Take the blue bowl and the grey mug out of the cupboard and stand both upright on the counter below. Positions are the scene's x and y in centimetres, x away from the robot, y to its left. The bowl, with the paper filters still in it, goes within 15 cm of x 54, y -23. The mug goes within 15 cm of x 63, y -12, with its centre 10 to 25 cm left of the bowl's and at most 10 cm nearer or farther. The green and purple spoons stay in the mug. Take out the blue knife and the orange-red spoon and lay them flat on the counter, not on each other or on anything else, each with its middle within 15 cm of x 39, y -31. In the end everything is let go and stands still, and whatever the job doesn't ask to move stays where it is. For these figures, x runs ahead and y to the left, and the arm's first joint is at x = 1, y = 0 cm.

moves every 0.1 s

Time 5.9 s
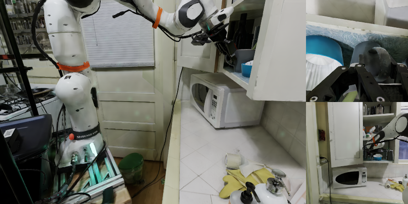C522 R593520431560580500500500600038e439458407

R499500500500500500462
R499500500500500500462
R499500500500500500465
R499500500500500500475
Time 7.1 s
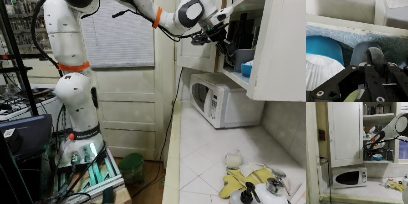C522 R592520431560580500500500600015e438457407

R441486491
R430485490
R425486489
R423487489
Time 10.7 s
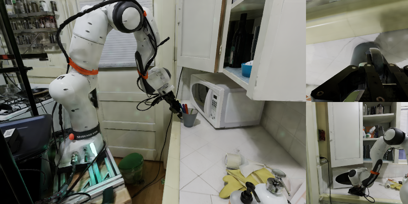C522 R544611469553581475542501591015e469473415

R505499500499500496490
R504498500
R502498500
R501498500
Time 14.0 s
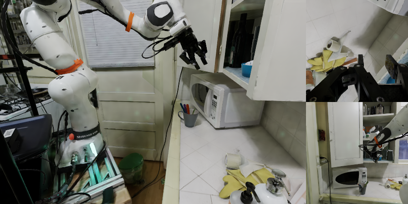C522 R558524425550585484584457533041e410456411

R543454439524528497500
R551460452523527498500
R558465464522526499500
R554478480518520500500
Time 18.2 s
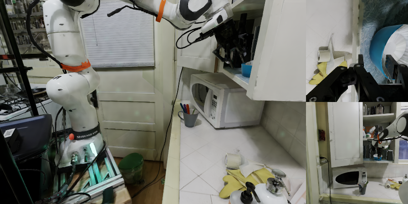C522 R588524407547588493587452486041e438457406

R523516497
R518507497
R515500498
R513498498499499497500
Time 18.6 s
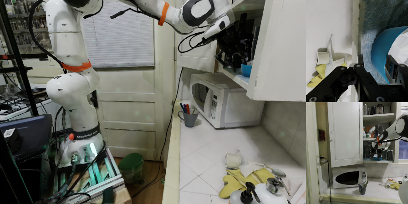C522 R590527407548588493587452486041e441458405

R513498498
R512499498
R510500498
R508501498
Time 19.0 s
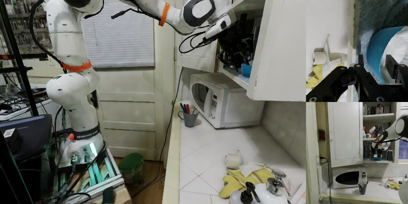C522 R592527406549587493586450487041e442458405

R506501499
R503500499
hold
hold
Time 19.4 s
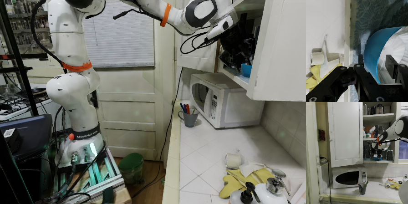C522 R594527406550586493586450487041e443458405

hold
R498500500
R498500500
R498500500
R498500500
R498500500
R498500500
R498500500
R498500500
R498500500
R498500500
R498500500
R498500500
R498500500500500500460
R498500500500500500460
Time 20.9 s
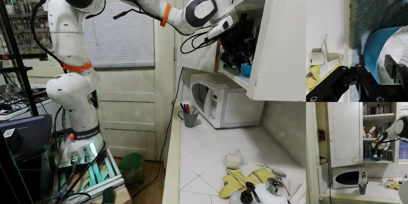C522 R594527406550586493585450487033e443458405

R498500500500500500463
R498500500500500500472
R498500500500500501482
R499500501500500500490
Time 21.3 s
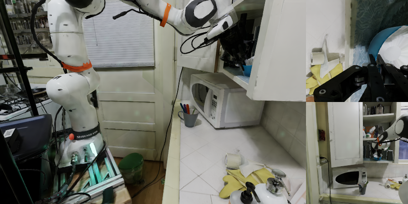C522 R593527406550586492586450487007e443458405

R499499501500500500494
R500499501500500500494
R494492502500500500494
R487486503
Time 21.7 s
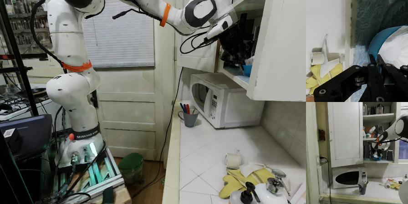C522 R593526406550586492585450487007e441458405

R467485506
R448487508
R430490512
R419492515501499502494
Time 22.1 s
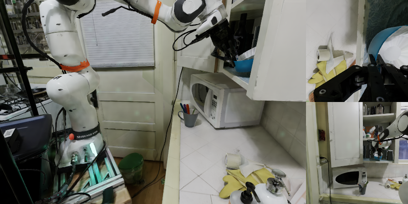C522 R582522408550586491585449488007e431456407

R415493521501493506494
R416493527501488509494
R425495531502483512494
R436497533502480513494
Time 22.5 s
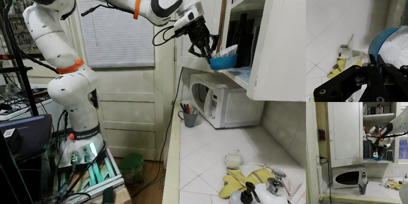C522 R558520415543590496590457497007e412456409

R450518531502480513494
R462537528502481512494
R480559519502487509494
R493572512502492506494
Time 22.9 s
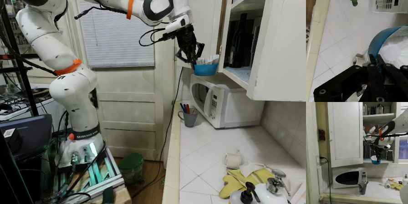C522 R546530422532595502594468512007e407456407

R505578506502496502494
R512580504
R516580504
R518579504502500500494
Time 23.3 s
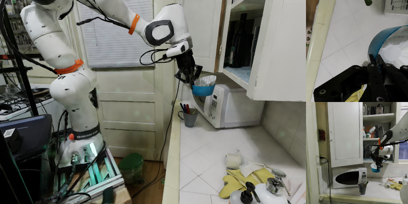C522 R546553421530595502594470513007e414456407

R522578504
R526577503
R531577501
R535577499501501499494
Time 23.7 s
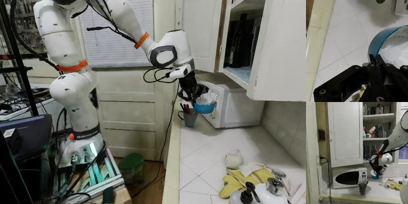C522 R550575421530595503594470513007e430456407

R540577497
R544576496
R546574496501502499494
R547572496
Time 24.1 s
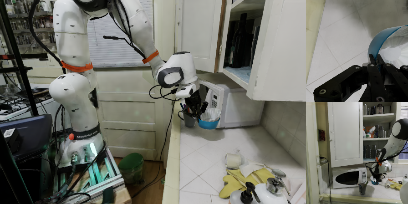C522 R557596419530595503594470513007e451461406

R541561497
R534550500
R526538503
R521530504
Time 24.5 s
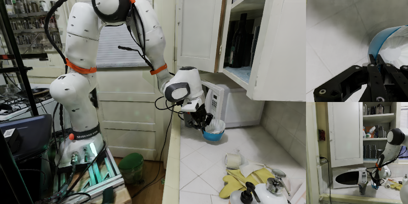C522 R563611418530595503595470512007e466469406

R516525504
R514523504
R512517503
R512512503
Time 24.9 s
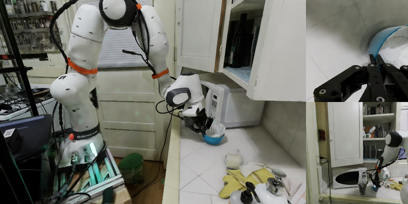C522 R564616418530595503595470512007e470472406

R512507503
R511505502
R511504502
R510504502
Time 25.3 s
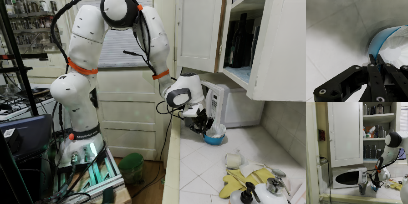C522 R565616418530595503595470512007e471473407

R508505502
R506504502
R503503501
hold
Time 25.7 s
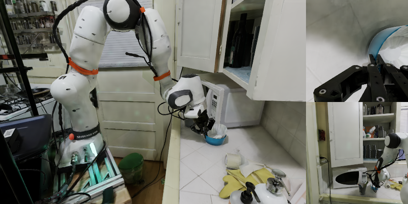C522 R567617419531595503594469511007e473474407

hold
hold
hold
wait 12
R498499500500501501530
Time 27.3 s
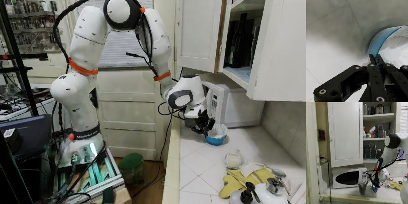C522 R567617419531595503594469511008e473475407

R499499500500501501530
R498499500500501501528
R499499500500500501519
R495488500500500501510
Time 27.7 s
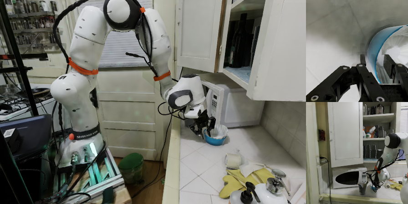C522 R567617419531595503594469511036e472474407

R492477500
R487462499
R483451499
R479440509496493502500
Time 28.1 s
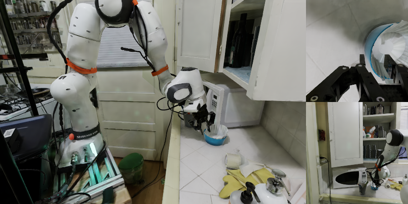C522 R565608418531595502594469511036e465469407

R476433519492486503500
R478436532486475504500
R480441542482468505500
R483448546479464505500
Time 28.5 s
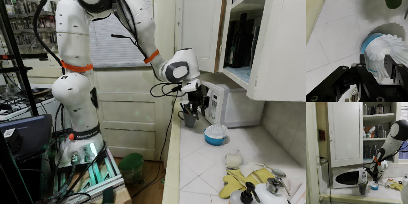C522 R559590427527596496590476536036e450461409

R488452547478463506500
R493458547477462506500
R496462547477462506500
R498472548477461506500
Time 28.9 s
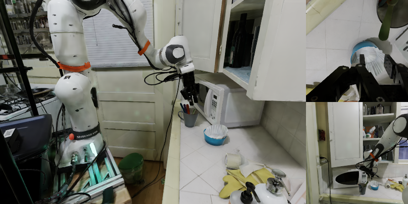C522 R554577441526595483571493570036e442458411

R499480549478461507500
R500490550478461507495
R501498551478461508495
R502509552477461508495
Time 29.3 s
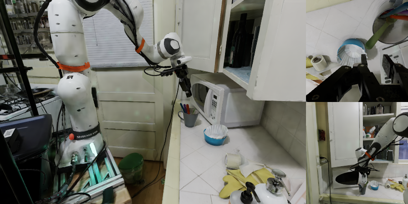C522 R550571454530591472541515590031e441459415

R503518554477461509500
R503526556477461509500
R503531557477461509500
R503532555478463509500
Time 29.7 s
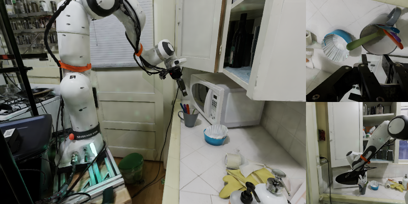C522 R548576468538585463505538592030e447462421

R503532554479465509500
R505527545483471508500
R506523538487477507500
R507517527492484506500
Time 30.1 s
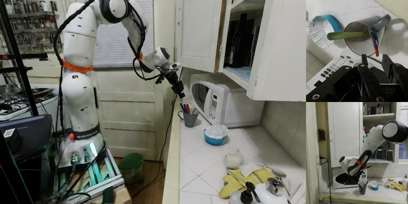C522 R547582478544580460479553582030e453466427

R507512519495490505500
R507509514497494504500
R506507512498495503500
R505507512499496503500
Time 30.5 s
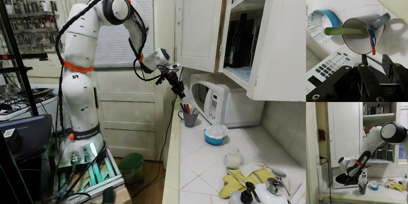C522 R548583480545579459475555580030e454467428

R504507512499497503500
R503507512499497503500
R503507510500498503500
R503506507
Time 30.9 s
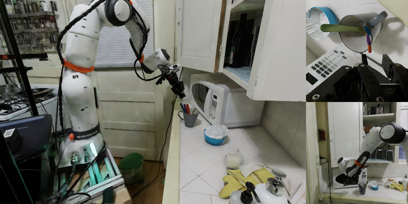C522 R548584482545580460472555578030e456468429

R502504503
hold
hold
R498499498
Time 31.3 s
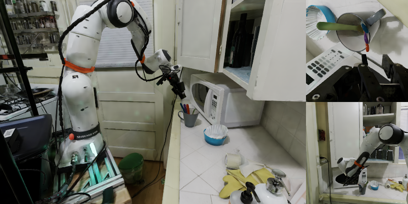C522 R549585483544580460471555578030e457469429

R498499498
R497499498
R497499499
R497499499
R497499499
R497499498
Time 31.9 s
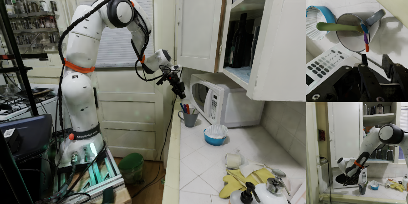C522 R549585483544581460471555579030e457469429

R498498498
R498498498
R498498498
R498499498
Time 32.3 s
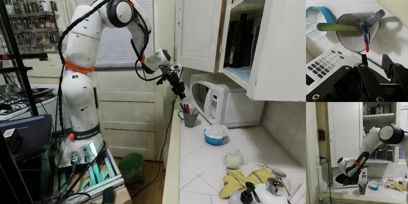C522 R549585483544581460471554579030e457469429

R499499498
hold
hold
hold
